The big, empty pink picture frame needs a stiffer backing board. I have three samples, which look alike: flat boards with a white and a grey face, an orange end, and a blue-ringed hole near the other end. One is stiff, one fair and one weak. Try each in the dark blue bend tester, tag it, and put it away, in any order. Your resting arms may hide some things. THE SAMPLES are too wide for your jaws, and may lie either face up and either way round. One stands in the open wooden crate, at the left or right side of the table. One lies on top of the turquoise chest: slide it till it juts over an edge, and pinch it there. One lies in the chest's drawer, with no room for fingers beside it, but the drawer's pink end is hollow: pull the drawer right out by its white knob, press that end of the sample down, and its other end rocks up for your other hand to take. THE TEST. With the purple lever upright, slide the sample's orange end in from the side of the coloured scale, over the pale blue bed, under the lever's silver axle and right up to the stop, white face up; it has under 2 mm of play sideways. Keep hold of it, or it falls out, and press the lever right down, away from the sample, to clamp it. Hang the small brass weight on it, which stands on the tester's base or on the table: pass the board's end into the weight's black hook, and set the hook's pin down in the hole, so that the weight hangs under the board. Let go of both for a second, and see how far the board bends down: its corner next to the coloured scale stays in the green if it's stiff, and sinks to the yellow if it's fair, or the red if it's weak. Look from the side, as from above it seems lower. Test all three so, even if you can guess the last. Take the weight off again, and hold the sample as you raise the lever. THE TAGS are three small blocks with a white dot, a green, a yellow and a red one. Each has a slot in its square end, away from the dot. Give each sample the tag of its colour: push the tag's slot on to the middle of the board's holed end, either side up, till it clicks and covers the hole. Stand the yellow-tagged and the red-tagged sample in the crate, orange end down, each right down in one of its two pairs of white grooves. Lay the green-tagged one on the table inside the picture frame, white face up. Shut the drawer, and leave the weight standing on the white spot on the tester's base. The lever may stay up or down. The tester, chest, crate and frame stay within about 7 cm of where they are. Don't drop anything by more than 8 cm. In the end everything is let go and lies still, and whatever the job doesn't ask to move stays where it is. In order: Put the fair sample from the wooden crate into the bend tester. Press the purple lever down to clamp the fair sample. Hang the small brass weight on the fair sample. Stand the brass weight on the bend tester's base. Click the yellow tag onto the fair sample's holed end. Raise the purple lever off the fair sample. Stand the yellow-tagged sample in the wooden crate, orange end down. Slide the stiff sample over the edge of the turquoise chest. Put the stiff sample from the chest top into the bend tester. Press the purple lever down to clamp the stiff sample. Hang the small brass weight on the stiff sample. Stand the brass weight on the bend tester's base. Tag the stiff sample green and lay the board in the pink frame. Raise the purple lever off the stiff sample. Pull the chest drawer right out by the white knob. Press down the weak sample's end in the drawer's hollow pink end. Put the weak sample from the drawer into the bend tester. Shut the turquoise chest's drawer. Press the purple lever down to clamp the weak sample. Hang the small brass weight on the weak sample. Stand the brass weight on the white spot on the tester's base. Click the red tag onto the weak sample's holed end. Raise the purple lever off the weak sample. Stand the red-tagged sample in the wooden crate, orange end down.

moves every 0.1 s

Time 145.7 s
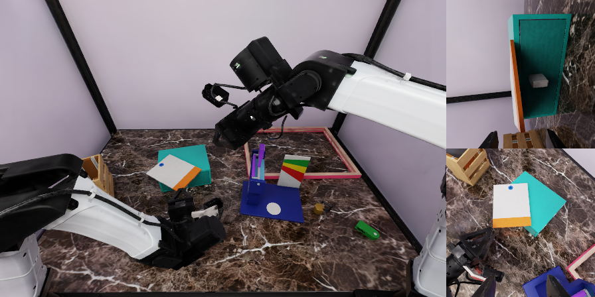C540 R500572345447575540559499581045 L469621342480513597502599487042

L499500512
L499501508
L499501505
L499501503
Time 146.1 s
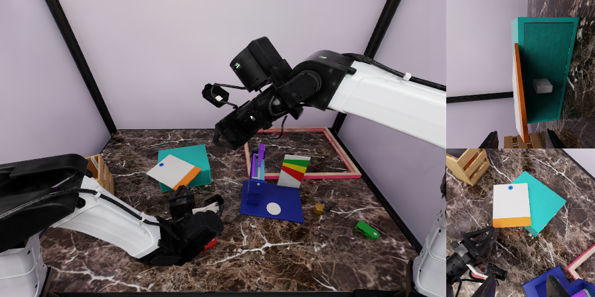C540 R500572345447575540559499581045 L470621344480511597503599489042

L497502503
L497503502500499503500
L497503502499499503500
L497502501
